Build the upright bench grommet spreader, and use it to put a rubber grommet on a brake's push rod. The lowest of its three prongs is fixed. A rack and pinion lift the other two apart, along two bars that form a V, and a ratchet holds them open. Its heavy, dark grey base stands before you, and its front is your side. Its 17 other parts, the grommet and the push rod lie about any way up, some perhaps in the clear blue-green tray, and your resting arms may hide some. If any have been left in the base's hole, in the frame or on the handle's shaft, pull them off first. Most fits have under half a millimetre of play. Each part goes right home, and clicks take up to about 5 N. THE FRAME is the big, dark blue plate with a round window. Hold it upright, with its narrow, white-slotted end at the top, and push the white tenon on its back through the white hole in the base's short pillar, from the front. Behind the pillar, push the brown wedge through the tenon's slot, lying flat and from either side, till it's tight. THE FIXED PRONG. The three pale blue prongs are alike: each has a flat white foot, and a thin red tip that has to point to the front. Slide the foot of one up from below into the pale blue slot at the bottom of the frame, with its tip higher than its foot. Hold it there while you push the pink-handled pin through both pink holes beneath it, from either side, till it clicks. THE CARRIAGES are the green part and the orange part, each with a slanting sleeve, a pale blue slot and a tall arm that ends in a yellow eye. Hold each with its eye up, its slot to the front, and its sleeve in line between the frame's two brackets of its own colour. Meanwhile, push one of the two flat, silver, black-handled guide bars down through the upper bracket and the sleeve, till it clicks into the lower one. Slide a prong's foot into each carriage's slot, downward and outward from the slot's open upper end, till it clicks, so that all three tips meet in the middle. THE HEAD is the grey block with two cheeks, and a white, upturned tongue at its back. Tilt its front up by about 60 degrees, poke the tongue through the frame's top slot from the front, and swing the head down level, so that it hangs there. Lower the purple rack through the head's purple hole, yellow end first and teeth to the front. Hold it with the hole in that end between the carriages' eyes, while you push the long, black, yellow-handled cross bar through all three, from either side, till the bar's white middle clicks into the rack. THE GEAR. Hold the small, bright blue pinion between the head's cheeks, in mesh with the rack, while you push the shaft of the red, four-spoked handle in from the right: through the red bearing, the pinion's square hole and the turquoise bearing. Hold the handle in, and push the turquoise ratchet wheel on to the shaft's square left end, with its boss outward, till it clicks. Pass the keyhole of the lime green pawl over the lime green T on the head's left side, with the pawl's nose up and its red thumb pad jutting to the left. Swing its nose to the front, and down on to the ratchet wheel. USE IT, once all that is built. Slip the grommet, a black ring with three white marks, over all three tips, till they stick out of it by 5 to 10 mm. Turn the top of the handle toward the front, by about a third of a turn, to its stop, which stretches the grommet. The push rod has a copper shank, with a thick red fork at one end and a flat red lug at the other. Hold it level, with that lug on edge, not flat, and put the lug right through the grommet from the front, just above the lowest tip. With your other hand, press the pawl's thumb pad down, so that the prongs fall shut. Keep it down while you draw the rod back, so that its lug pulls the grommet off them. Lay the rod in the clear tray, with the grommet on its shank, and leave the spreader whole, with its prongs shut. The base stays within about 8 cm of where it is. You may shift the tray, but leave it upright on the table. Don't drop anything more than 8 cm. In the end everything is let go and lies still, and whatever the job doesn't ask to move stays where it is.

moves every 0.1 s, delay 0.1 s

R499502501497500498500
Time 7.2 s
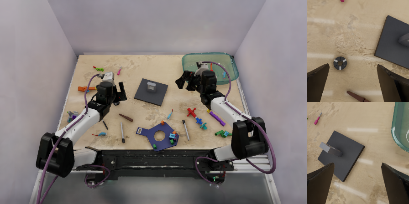C561 R542698393459539583588541524086 L450707379505554584599485504086

R497505501494499496500
R495507502490498493500
R493507503488497490500
R493508500486496488500
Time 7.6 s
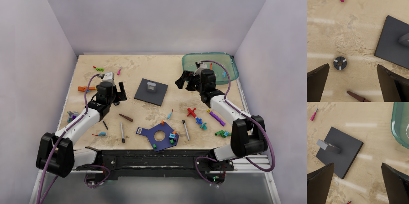C561 R542700393460545580589540522086 L450707379505554584599485504086

R493512495484496486500
R497515490483496484494
R499517487482495483494
R501517484481494482487
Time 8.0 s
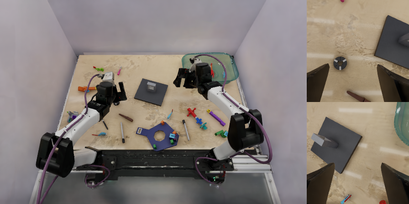C561 R540701394462560571592533521083 L450707379505554584599485504086

R502517482481494482491
R504516479480493481486
R506516476480492481492
R508515474479491480486
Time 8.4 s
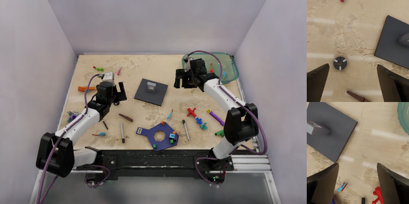C561 R539705391469576557595523521068 L450707379505554584599485504086

R510515472479490480491
R512515470479489480487
R513514469478488480493
R515512468478488480495
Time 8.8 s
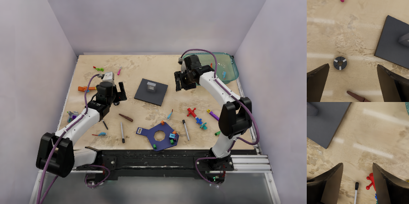C561 R541709385478589540596512526052 L450707379505554584599485504086

R516511468478487481500
R518511467478486481500
R519510467477485482500
R520509469477485482500
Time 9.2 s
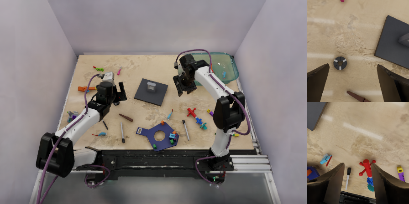C561 R544712379489597520594503535050 L450707379505554584599485504086

R521509469477484483500
R521509469477484484500
R521507470477484485500
R517504475481487488500
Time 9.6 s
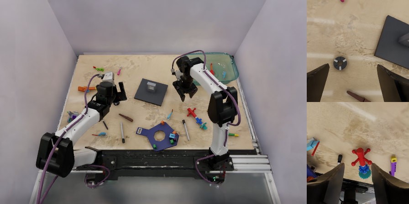C561 R549716373500600500589499546050 L450707379505554584599485504086

R513503479486490491500
R511503482489492493500
R508503485491493494500
R507506485491494494500
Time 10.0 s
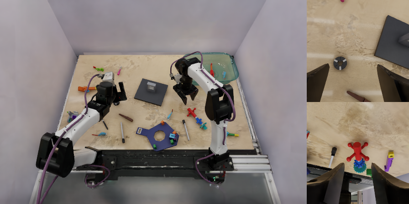C561 R551718371506599491585499553050 L450707379505554584599485504086

R507508485491495494500
R507509485491495494500
R508508484491495495500
R507506486492496495500
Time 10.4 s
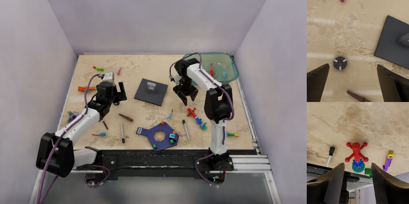C561 R552720370508599488583499555050 L450707379505554584599485504086

R506504487493496496500
R505502489494497496500
R505502488494497496500
R505502488494498496500
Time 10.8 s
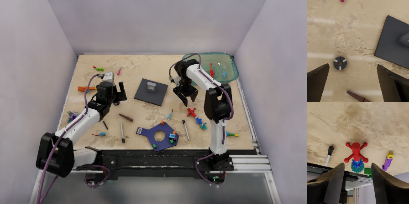C561 R553721369509599487582500557050 L450707379505554584599485504086

R505502488494498496500
R504501489495498496500
R503500491496498497500
R502499494497499498500
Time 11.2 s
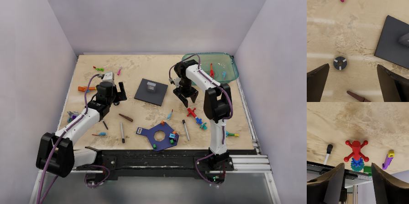C561 R553722367512598484582500558050 L450707379505554584599485504086

R501499498
hold
hold
R499499503
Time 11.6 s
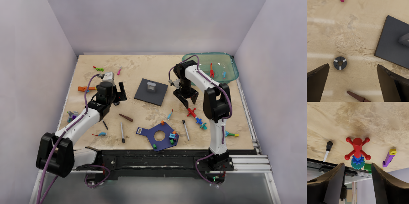C561 R554722366514597481581500559050 L450707379505554584599485504086

R499498503
R499498503
R499498503
R499498503
R499498503
R499499502
hold
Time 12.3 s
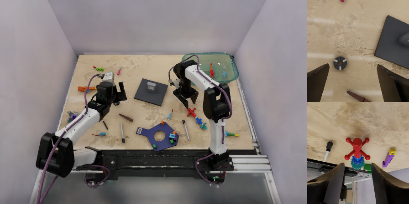C561 R554721366513597482581500559050 L450707379505554584599485504086

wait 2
R500507500
R500513500
R500520499501500501495
R500525498500500500495
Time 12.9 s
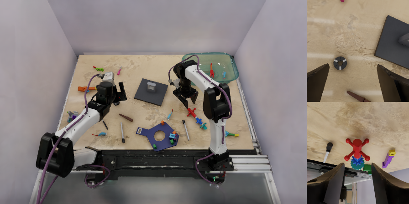C561 R554722366513597482581500559050 L450707379505554584599485504086

R500526498501500500489
R500523501502501501492
R500519501502500501494
R500517501
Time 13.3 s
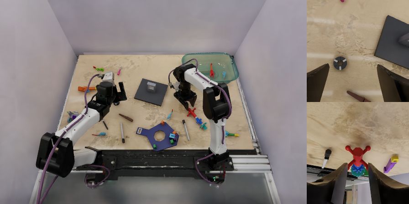C561 R554728365514597482581500559038 L450707379505554584599485504086

R500515501
R501515499
R501513499
R501513498
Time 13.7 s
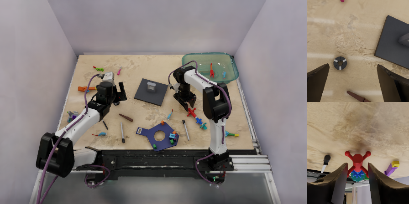C561 R554731365513598483581500559038 L450707379505554584599485504086

R502514498
R502514498
R502511498
R501508499
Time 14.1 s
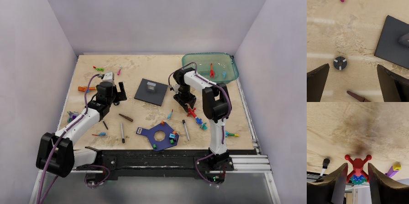C561 R554733365513598483581499559038 L450707379505554584599485504086

R501507499
R502507498
R502507498
R502506498
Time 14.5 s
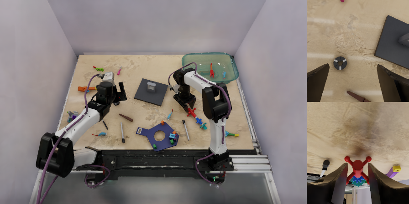C561 R554734365513598483581499559038 L450707379505554584599485504086

R501504499
R500502500
hold
hold
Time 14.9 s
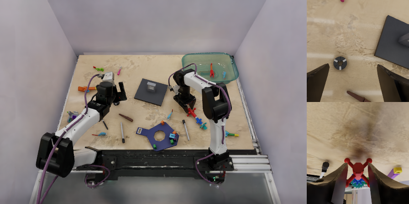C561 R554735365513598483581499559038 L450707379505554584599485504086

hold
R500500499499500500462
R500500500499500500462
R500500500499501500476
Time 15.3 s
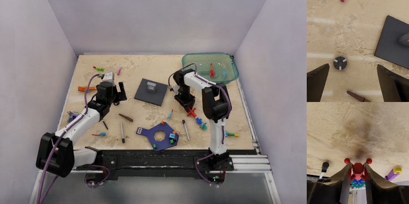C561 R554735365513598483581499559021 L450707379505554584599485504086

R500500500499501500483
R499500499499501500483
R499500499499501500483
R499494499
R500489499
R500483499
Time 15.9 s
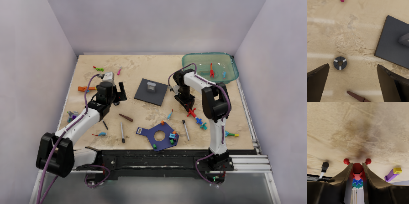C561 R554735365513598483581500559018 L450707379505554584599485504086

R500478499
R500480498
R501484497
R501487497
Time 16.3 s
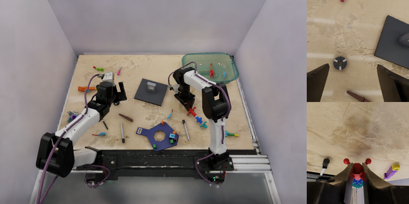C561 R554733365513598482581500559018 L450707379505554584599485504086

R501488498
R500489499
R500489499
R500490500
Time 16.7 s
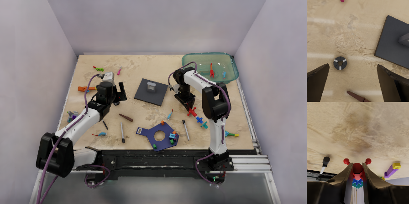C561 R554732365514597481581500559018 L450707379505554584599485504086

R500491500
R500492501
R500493501
R499494501
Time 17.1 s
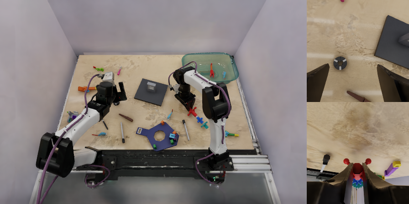C561 R554731364514597481581500559018 L450707379505554584599485504086

R499496501
hold
hold
hold
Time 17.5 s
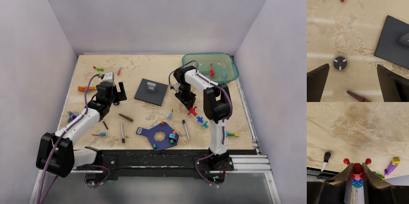C561 R554729365513598483581500559018 L450707379505554584599485504086

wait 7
R501490500500502500490
R502479499501504500490
R505475496501511502490
R509475493501518503490
R511478490501523504490
R510482489501526504490
